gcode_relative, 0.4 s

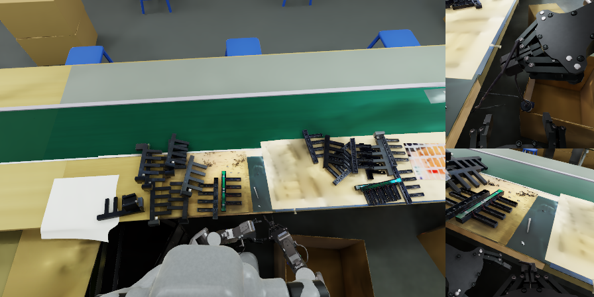R 274 -260 68, 88 31 -36, 38 -91 14, 2. L 260 -221 -1, 16 -89 -42, -99 -17 -1, 70. Camera 35 -49 1203, 48 -1 -87, -6 -100 -2

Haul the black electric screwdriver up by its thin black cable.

T1 G91 G1 X0.0 Y-0.3 Z0.0 A0.0 B0.0 C0.0 S0.0
T2 G91 G1 X0.4 Y0.0 Z0.3 A0.1 B-0.2 C0.0 S70.2
